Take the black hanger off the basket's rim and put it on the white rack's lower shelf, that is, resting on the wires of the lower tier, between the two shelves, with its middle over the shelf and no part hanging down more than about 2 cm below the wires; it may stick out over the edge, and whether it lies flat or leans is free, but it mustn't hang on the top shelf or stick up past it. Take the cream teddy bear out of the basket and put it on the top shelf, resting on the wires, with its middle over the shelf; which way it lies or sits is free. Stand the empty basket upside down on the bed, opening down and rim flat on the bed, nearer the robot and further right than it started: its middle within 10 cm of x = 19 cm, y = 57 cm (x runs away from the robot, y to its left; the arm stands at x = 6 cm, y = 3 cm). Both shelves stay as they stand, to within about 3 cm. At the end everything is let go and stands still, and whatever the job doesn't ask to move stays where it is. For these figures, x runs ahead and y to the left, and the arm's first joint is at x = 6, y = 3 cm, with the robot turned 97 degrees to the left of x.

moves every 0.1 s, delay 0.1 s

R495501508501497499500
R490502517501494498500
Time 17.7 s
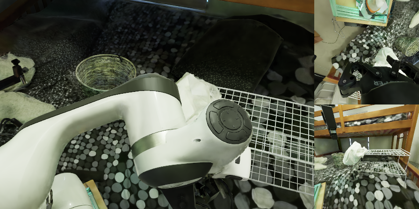C548 R522664335493596527446474580088e412619291

R476504539503485496500
R464505559506478494500
R455506573508472492500
R450508579509470491500
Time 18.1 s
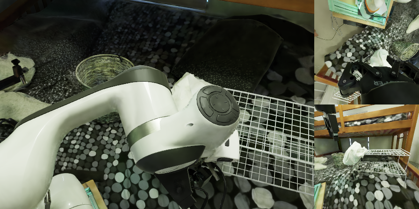C548 R516665347490596527435473571088e412620288

R448509580510469490500
R448509580510468490500
R448509580510468490500
R449509580510468491500
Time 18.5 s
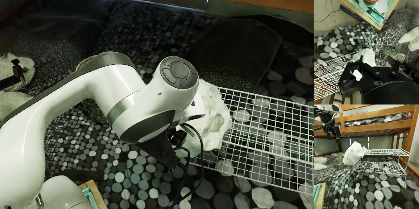C548 R500668372488594531415475545088e414623281

R450509580510468491500
R452509580509467492500
R453510582509467492500
R454510584508467493500
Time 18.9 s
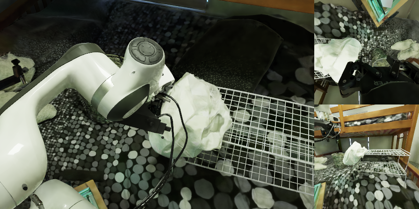C548 R484670396486593535403481513088e421621278

R457511585508468493500
R461510586507468493500
R469512587506470494500
R476514588505471494500
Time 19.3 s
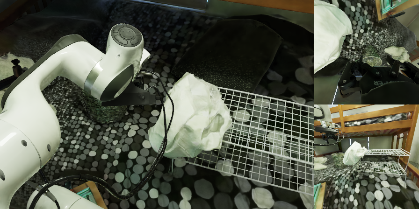C548 R470675419483591536402489481088e432614285

R486519588504474495500
R493524588503475496500
R503529587502478497500
R511532587501479497500
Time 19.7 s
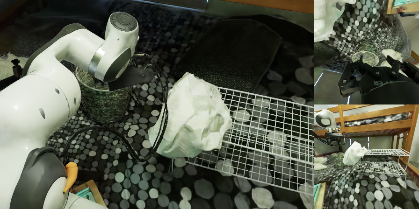C548 R465681441479592534410496456088e443606305

R521537586501482497500
R529541585500484497500
R538545583499486496500
R547548582498487495500
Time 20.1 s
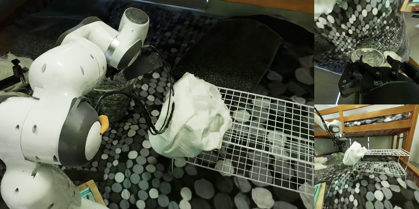C548 R469693462476592530419498442088e453606330

R552549580498488495500
R554549579498489496500
R549544570498490496500
R543538562498491497500
